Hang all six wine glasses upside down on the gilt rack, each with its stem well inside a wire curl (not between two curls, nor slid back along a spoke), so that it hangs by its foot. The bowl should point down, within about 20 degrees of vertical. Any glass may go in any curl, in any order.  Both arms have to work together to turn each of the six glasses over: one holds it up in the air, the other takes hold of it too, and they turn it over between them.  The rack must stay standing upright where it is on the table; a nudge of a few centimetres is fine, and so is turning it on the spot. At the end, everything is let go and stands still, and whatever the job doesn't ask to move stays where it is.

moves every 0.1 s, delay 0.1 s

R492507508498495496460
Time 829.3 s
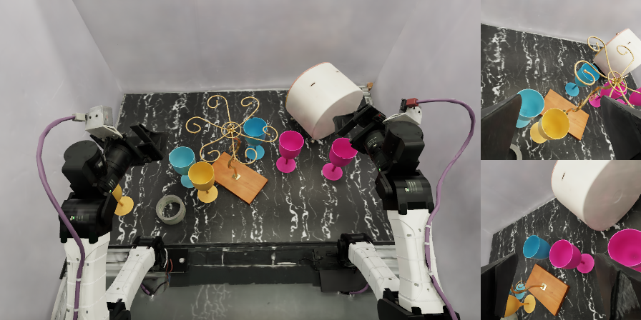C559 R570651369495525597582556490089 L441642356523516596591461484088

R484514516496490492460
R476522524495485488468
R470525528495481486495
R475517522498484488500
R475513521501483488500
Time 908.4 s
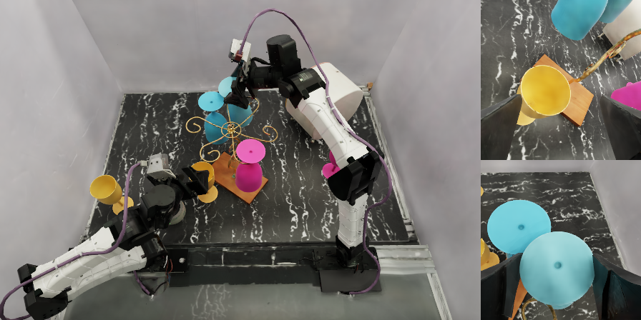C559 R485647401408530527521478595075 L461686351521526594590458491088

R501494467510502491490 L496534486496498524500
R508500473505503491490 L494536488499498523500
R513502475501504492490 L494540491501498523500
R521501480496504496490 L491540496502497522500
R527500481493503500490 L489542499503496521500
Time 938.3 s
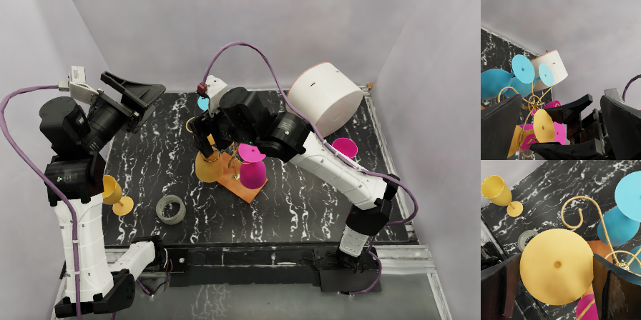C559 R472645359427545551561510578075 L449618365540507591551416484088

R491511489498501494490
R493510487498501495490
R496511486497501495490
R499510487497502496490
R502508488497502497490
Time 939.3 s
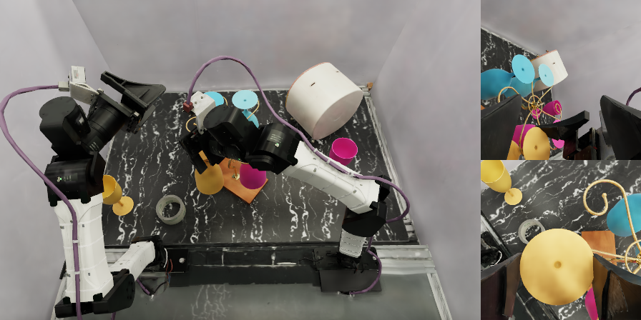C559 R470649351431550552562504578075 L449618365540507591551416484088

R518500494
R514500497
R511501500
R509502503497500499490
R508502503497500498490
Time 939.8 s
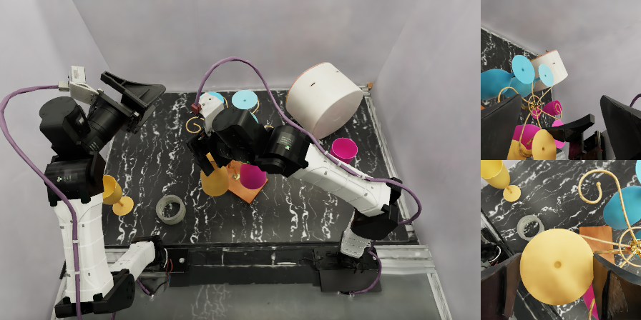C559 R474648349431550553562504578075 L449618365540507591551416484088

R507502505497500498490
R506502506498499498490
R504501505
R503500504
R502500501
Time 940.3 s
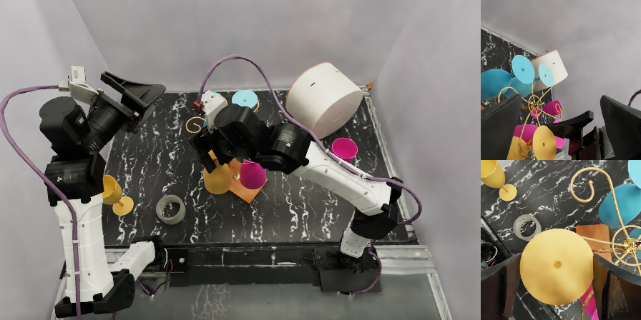C559 R476648352432551553564504577075 L449618365540507591551416484088

hold
hold
hold
hold
hold
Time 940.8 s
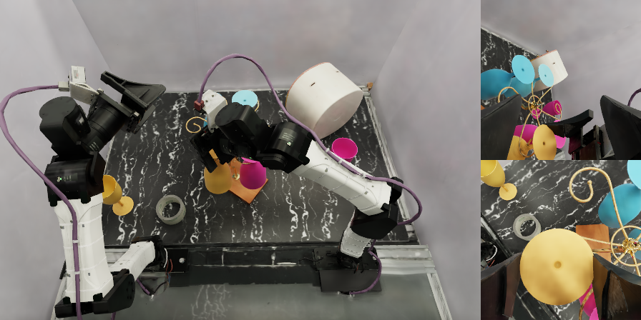C559 R476648352432551552563504578075 L449618365540507591551416484088

hold
R499502500
R499503501
R498502501
R498503501
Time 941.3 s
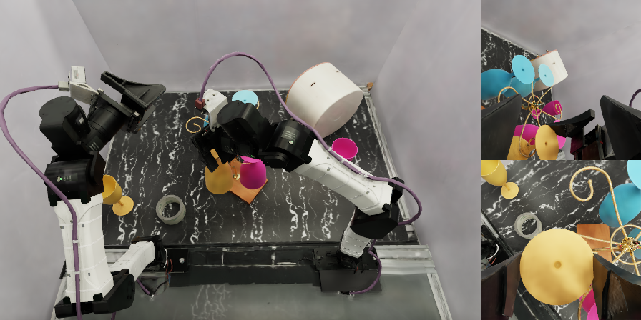C559 R477648351431551551562505578075 L449618365540507591551416484088

R498502501
R498503501
R498502501
R499502501
hold
hold
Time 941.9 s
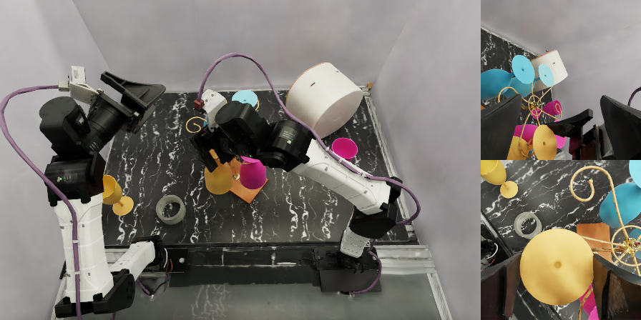C559 R476649352432552551562505578075 L449618365540507591551416484088

hold
L493514499497499505460
L486528498494498510460
L487529498494498510469
L485538495491499513500
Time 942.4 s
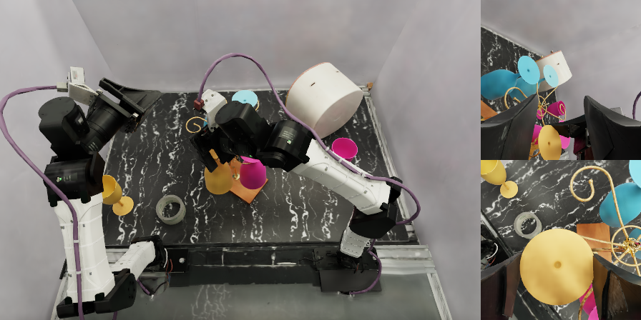C559 R476649352432552551562505578075 L447620365537510592555417487049

L485543492490500514500
L482546491489500515500
L481550490488501516500
L481550488487502517500
L482549488487502516500
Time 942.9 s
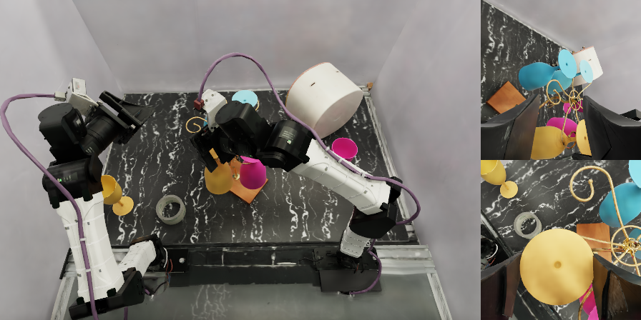C559 R476649352432552551562505578075 L438633364530525592567426499047

L481550488487502516500
L481551488486503516500
L480549488487503516500
L478547487487503516500
L476548487487502516500
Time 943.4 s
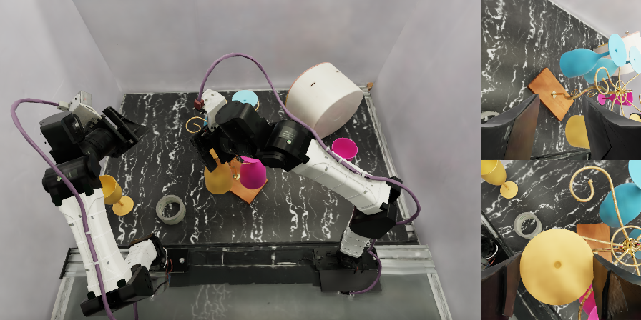C559 R476648352432552551562505578075 L430648361522543587580441509047

L475548487486502516500
L474548487486502516500
L472548486486502516500
L471547486486501515500
L470546485485501515500
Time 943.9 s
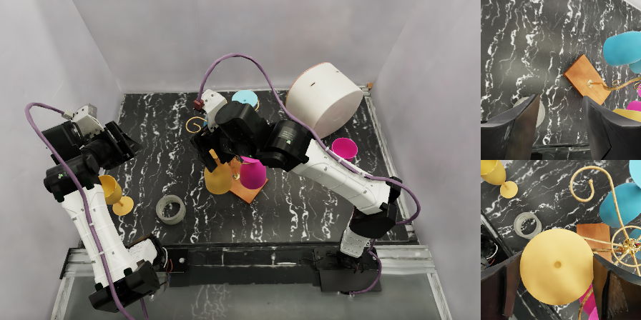C559 R476649352432552551562505578075 L420663357512558580589458517047

L470545484485502515500
L470544484485502515500
L469545483485502515500
L471542483486502515500
L472537485487502513500
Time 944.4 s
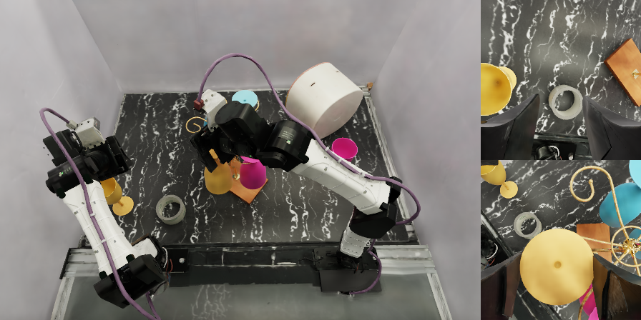C559 R476649352432552551562505578075 L408677353501572570595477522047

L476530488490502512500
L478523491492502510500
L482520492493502509500
L485517493494502507500
L487516494495502505500
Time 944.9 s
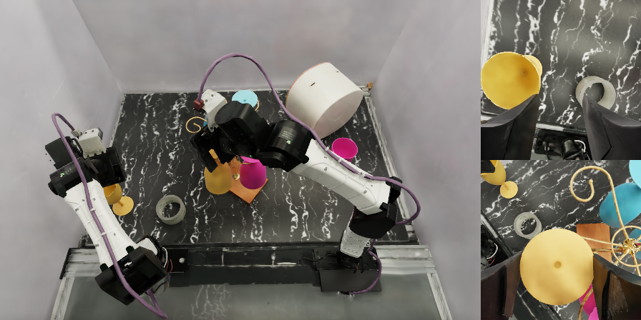C559 R476649352432552551562505578075 L401686349492579561597492523047

L489515494495501504500
L491513495496501503500
L492513495496501503500
L493512495496501503500
L493512495496500502500
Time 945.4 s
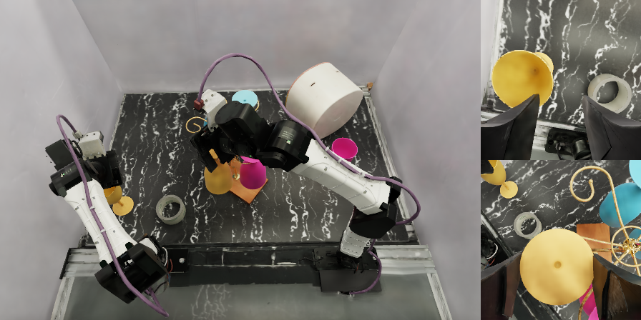C559 R476649352432552551562505578075 L397690348489581558598498522047

L495510495497500501500
L497508496
L498507496
L500507497
L500506497
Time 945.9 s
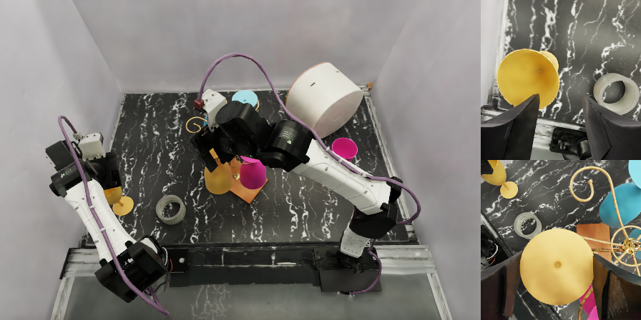C559 R476648352432552551562505578075 L396691347487581557598500522047

L500507497
L500505497
L500503498
hold
hold
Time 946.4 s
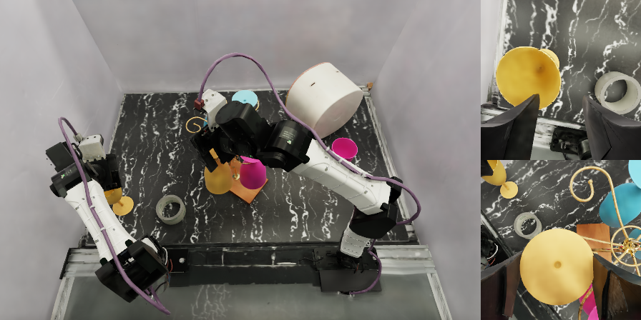C559 R476648352432552551562505578075 L395692346487582556598500522047

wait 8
R500505499502500499490 L499507504
R500509499505500498490 L498513509
R500513499507500497490 L496521514500500501500
R500511501510501498490 L495523518
R498506501511501499490 L494521520503499503500
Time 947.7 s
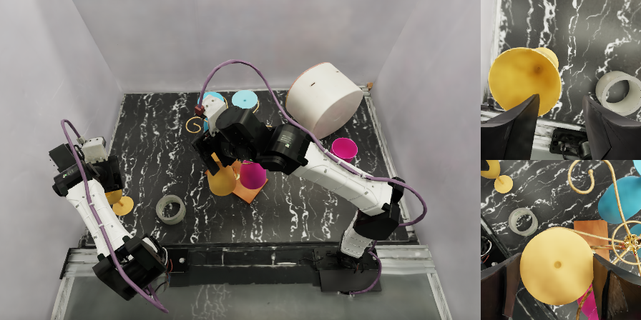C559 R477653352433553552562501579075 L395698347489584554598499521047

R498503501511501500490 L493519520503498503500
R498498502508502501490 L492514519504497503489
R498498502506502501490 L492511517503498503489
R498498502504502500514 L493504513503498503472
R498498501503501500514 L494499510503498503480
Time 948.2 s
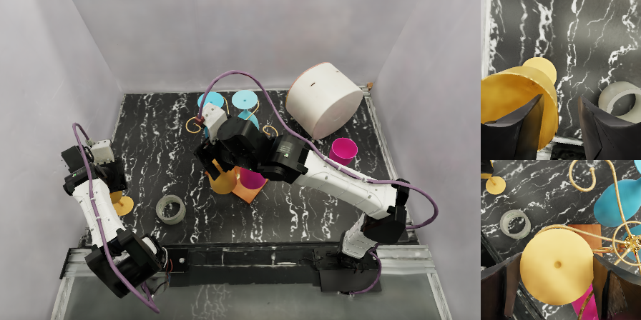C559 R477655352433549556562495579075 L395706352490584554598498520034

R499499500502501500513 L496497507503498503485
L497497505502498503500
L498498504501498502500
L498497503501498502500
L498497503
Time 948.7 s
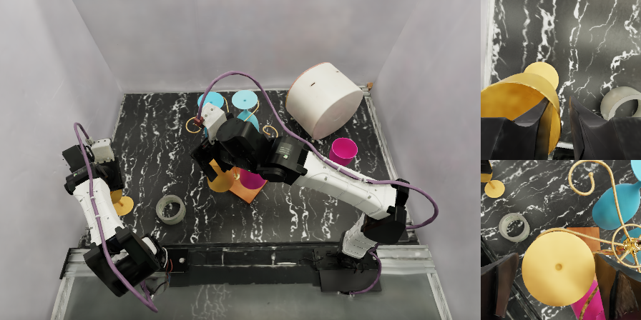C559 R477655352433547557562493578087 L394707353489583555598500521017

L498497502501498501484
L499498501501499501484
R505489495 L500498500501500501491
R510478491
R516465486498501503500 L500486500
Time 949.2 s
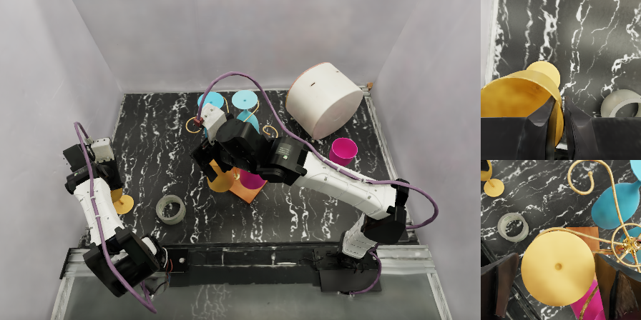C559 R477654352434548558562493578087 L393706353487582555597500523006

R519455484495503507500 L500474500
R518466486491505511500 L503461503502500499496
R516478489488506513500 L505450507503500498496
R511491492487506512500 L508457507503500496496
R507496494486505513500 L515464508502499492496
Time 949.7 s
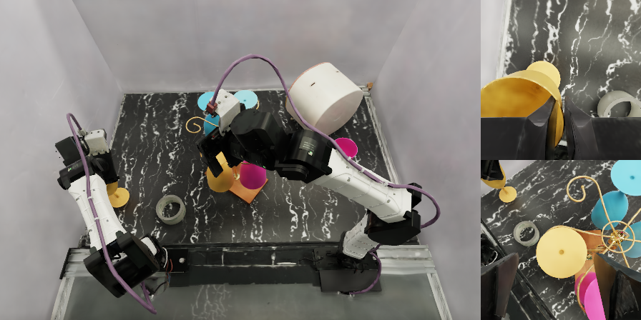C559 R482640347430541558565503576087 L393695356485579559597502523006

R503500495486504513500 L521468510503499488496
R500501496486504513500 L524468512504499487496
R500495498486504516500 L526463514507500486496
R500490498486504519500 L527462514508499485496
R500490499487503518500 L527463514507500485496
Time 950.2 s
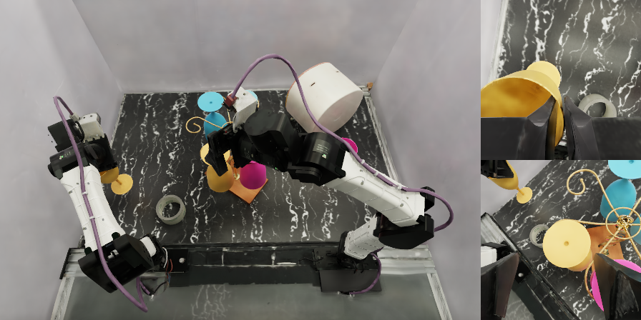C559 R485639345428539558568521570087 L398682360490576564597492525006

R500488499487502519500 L528462514508500485496
R499488500487502520500 L529461514508500485496
R498490500487501519500 L528463513508500485496
R498491501487501519500 L528461514508500485496
R498489501487501520500 L528461515508500485496
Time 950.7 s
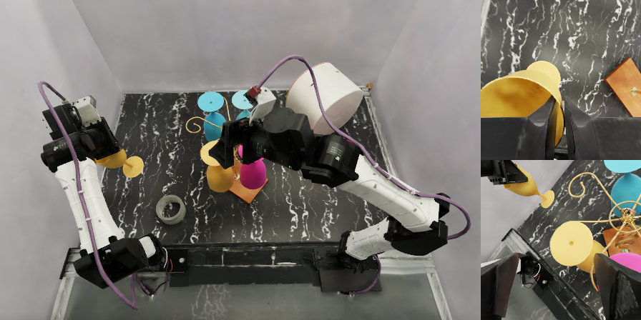C559 R488636346425531558566542562087 L406668366498569572594477524006

R498491502488501519500 L526463514508500486496
R499491502488500519500 L526460514509500486496
R499490503488500520500 L526459514509499486496
R499490503488500519500 L524459515509499486496
R500490503488500520500 L524458515510500486496
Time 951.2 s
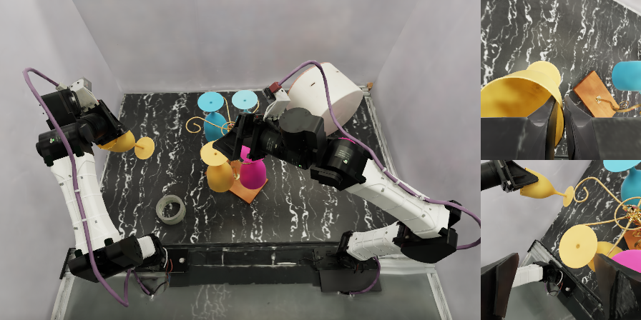C559 R490634347422523559558561553087 L415654372505560580590463522006

R500489503488499520500 L523458515510500486496
R501491503489499519500 L522459515510500487496
R501490503489499519500 L523455515511500487496
R501489502489498520500 L524453514512500486496
R501490503489498519500 L522453514512500487496
